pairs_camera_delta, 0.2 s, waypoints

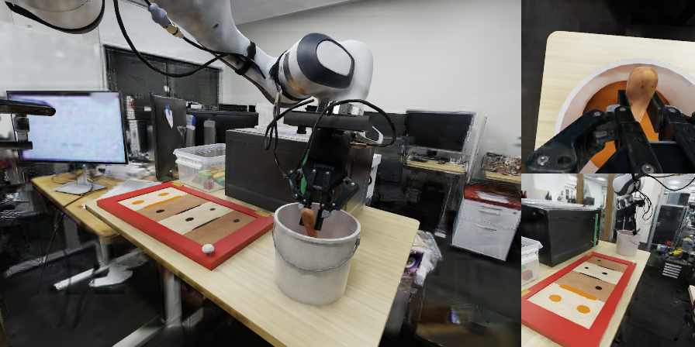R 92 87 458, -27 95 -13, -84 -17 52, 23. Camera 354, 5 -96 -27

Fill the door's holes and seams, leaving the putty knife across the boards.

position x=+1 y=+7 z=+8 rotation rx=+2.1 ry=+0.2 rz=+0.0 grip=-23
